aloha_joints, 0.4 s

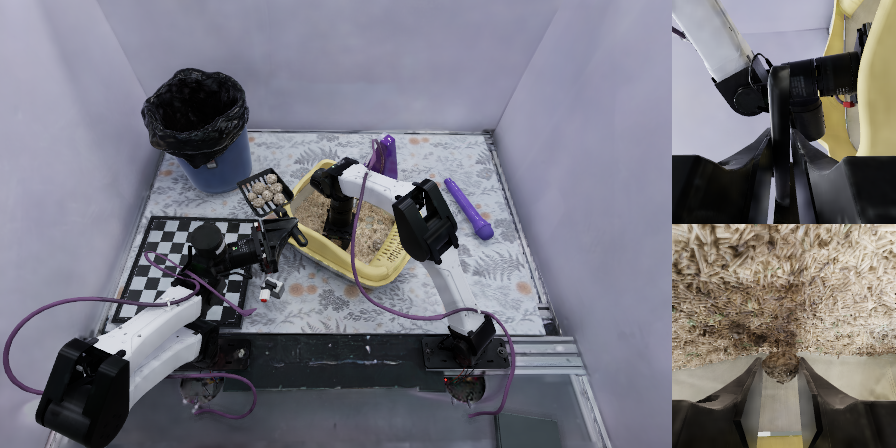R joints 41 134 109 -73 -11 53, 260 2 38, -22 5 -97, -21 -98 0, 26. L joints -21 49 12 34 51 94, 228 99 222, 31 -95 -3, 2 4 -100, 12. Camera -193 19 887, 54 -2 -84, -1 -100 2
[-0.368, 0.850, 0.217, 0.586, 0.895, 1.635, 0.15, 0.722, 2.337, 1.904, -1.276, -0.197, 0.920, 0.30]

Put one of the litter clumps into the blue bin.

[-0.368, 0.850, 0.217, 0.586, 0.895, 1.635, 0.00, 0.715, 2.081, 1.916, -1.262, -0.074, 0.854, 0.00]
